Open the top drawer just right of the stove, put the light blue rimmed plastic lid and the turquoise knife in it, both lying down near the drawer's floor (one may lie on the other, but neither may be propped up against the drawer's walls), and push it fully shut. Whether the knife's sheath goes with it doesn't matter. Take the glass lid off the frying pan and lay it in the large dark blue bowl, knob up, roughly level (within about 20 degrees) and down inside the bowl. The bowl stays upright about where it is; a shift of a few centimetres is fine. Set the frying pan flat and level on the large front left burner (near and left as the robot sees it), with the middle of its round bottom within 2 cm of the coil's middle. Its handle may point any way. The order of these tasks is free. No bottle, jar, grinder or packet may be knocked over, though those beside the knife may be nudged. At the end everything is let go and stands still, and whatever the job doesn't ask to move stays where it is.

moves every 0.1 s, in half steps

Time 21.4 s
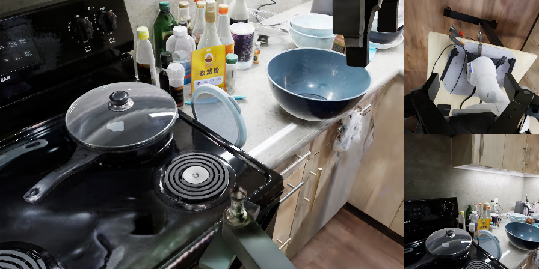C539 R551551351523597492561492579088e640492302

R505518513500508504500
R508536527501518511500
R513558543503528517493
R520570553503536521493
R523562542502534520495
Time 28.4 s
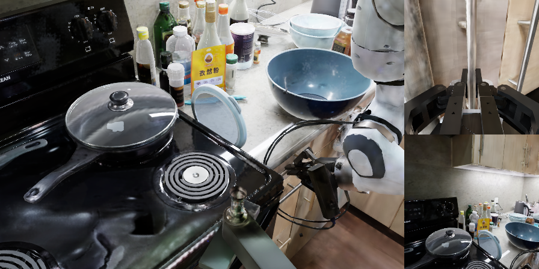C539 R560687444441554560537584461012e583536384

R502502508500502496488e515498510
R502502508
R502502508
R502502508
R502502508
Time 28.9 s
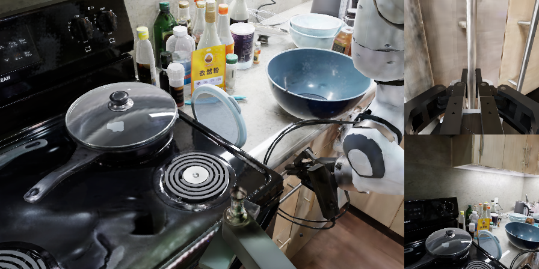C539 R560687444441554560537584461012e584536384

R502502508
R502502508
R502502508
R502502508
R502502508
R502502508
R502502508
R502502508
R517502493494502494490
R530502476491502491490
R548502459485502485490
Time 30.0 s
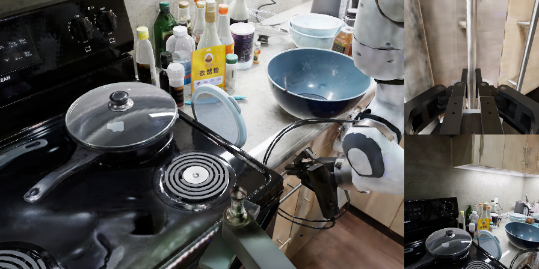C539 R560687444442555560538584460012e585535384

R564502442481500483490
R582502422476500477490e536448491
R597502407472500474490e536444487
R593502409475500475490
R599504406474502473490
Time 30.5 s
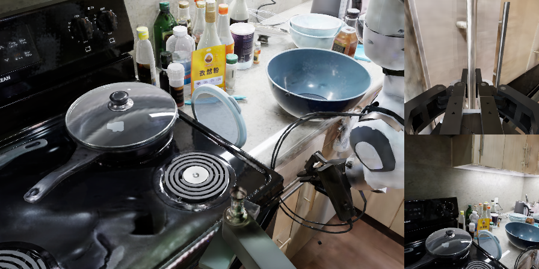C539 R569687435448566554546575452012e588529382

R600504403474500473490
R593504412475500475490
R597504407472500474490
R600506403471500473490
R593506409473500476490
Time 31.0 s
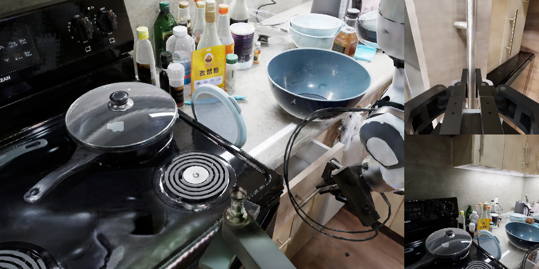C539 R579686424457578545554563444012e590523379

R597506407472500474490
R601506402471500473490
R595508408473500476490
R598508404472500474490
R599508406472500474490e492490486
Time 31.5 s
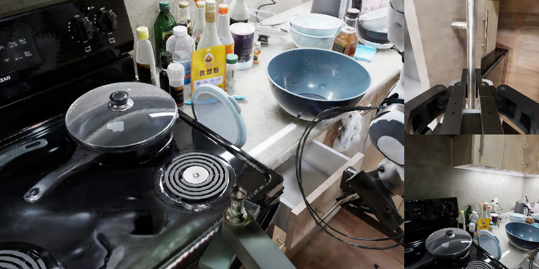C539 R590686413466587535560549437012e592519377

R595508408472500474490e488494486
R579508424478500478490
R572510432479500479490
R566510438481500483490
R564510442481500483490
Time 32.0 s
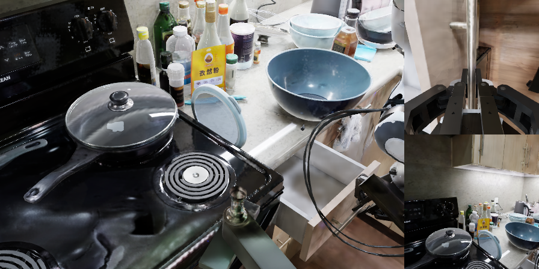C539 R597686405473592528564539433012e591517375

R562510443484500484490
R560510444484500484490
R558510447485500485490
R556510448485500485490
R557510450485500485490
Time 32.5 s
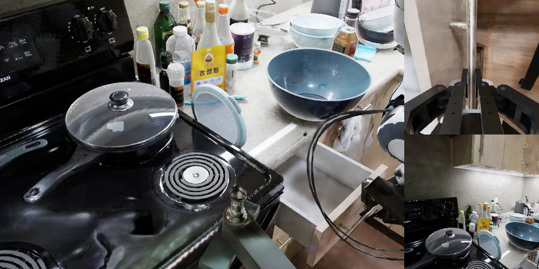C539 R601686402476594524565534432012e592517375

R555510451485500485490
R552510453486500487490e483510498
R546510459489500488518e483510498
R543510462490500490518
R541510466490500490518
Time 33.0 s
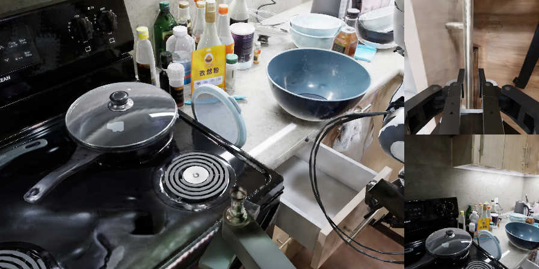C539 R604686399479595522566530431025e591517375

R533508473491500491509
R529504477493500492500
R526504481494502494500
R524504482494502494500
R523504483495502496500
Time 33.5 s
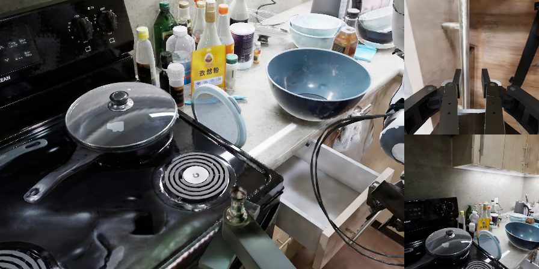C539 R605687397481596520567528431030e590518375

R520504487
R516504489
R515504489
R516504491
R516504491
R516504491
R516504491
R516504491
R516504491
R516504491
R516504491
R516504491
R513478490493500499500
R510452490489500504500
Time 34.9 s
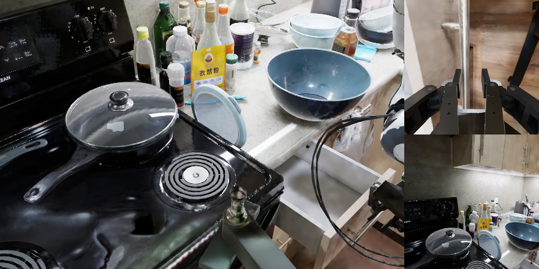C539 R606686396481597518567526431030e591517374

R503424494487498505500
R491398500490498510500
R462376514496486514505
R438364528504476516505
R421360535512466514509
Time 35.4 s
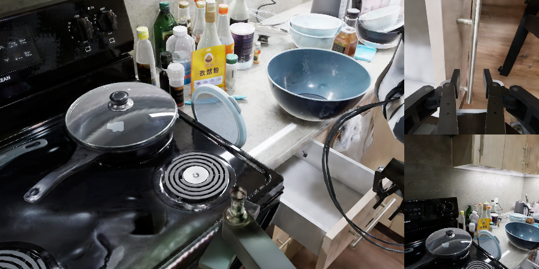C539 R605673397479597508574521436036e601506367

R412360535516460512505
R411364529516454512509
R412368526515452510505
R414372523517452509510
R415376520516454507505
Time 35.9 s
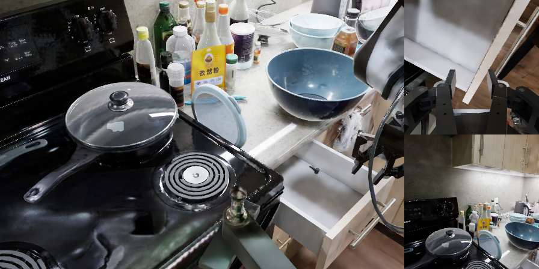C539 R591653406474596508589527464048e611494349

R411382517515454506508
R409386517515454506500
R404394512514452504506
R401400512511452503500
R398406514509452500500
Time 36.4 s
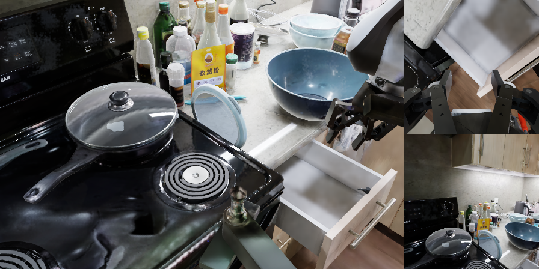C539 R575635413473596510596527497058e618489336

R395410522510452497500
R401422528509458495500
R410432527508462493500
R422446525505468493500
R425452526505468493500
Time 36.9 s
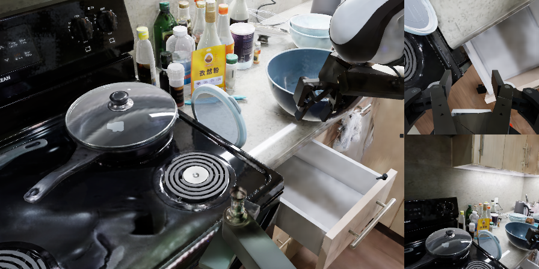C539 R557622418474596513594522525058e618489332

R425456526504468491500
R426462527503470489500
R424464528505470488500
R422464532505470488500
R425466530504472486500
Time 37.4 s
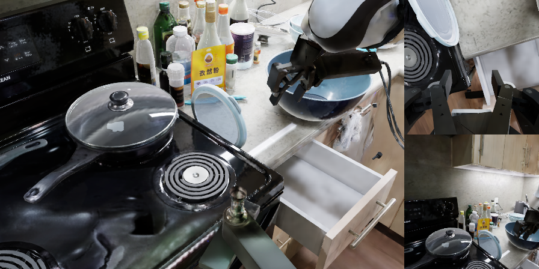C539 R543615424476596516588514545058e615490335

R423464534504470486500
R421464535504470486500
R423466534504472486500
R418478534504474486500
R414492534504474486500
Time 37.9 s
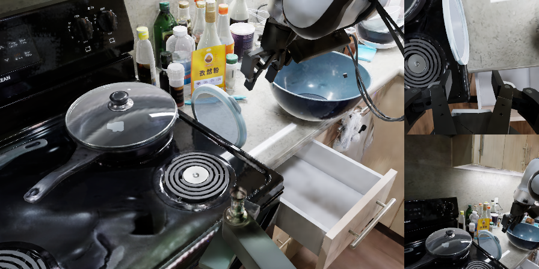C539 R529608430479596520579505562058e610491340

R416502533502478487500
R434506525500484491500
R448518522498490492500
R461524520496496493500
R466524517496498493500
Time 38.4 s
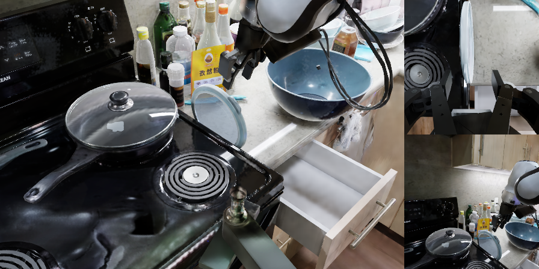C539 R518611435480596520573501569058e604495348

R468522516494498494500
R471518514495500496500
R476514511
R480512509
R482510508
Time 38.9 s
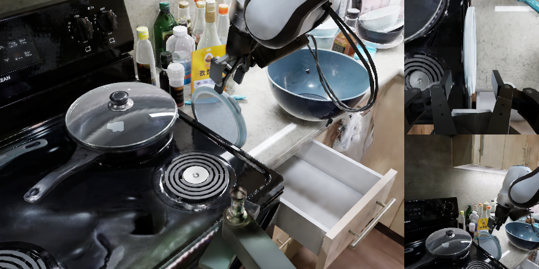C539 R514615437480596519572501569058e601498352

R483508510
R484508509498500497500
R488504507
R491502505
R494498506
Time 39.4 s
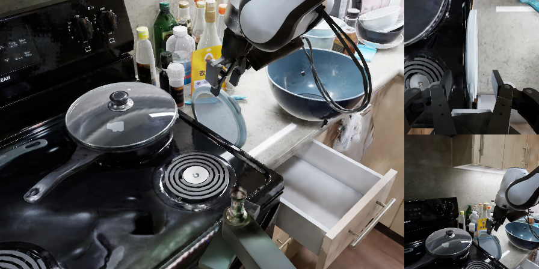C539 R512616438480596519572501569058e599499354

R496496505
R499496503
hold
hold
hold
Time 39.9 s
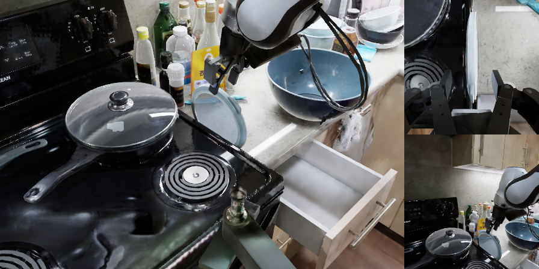C539 R511616438481596519572500569058e598499354

hold
hold
hold
R498510501
R495520503
R494530506
